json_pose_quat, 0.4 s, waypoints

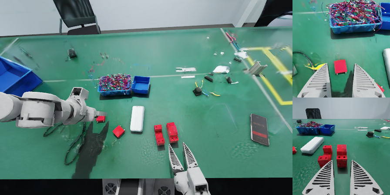R 401 -222 59, 85 14 -50, 17 -99 0, 53. L 550 186 68, 37 4 -93, 0 -100 -4, 78. Camera 305 -114 630, 53 6 -85, 5 -100 -5
{"right": {"position": [0.401, -0.222, 0.059], "rotation": [0.042, -0.863, -0.073, -0.498], "gripper": 0.053}, "left": {"position": [0.550, 0.186, 0.068], "rotation": [0.019, -0.982, 0.004, -0.190], "gripper": 0.078}}

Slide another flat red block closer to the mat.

{"right": {"position": [0.401, -0.221, 0.059], "gripper": 0.055}, "left": {"position": [0.556, 0.187, 0.068], "rotation": [0.013, -0.978, -0.032, -0.205], "gripper": 0.080}}
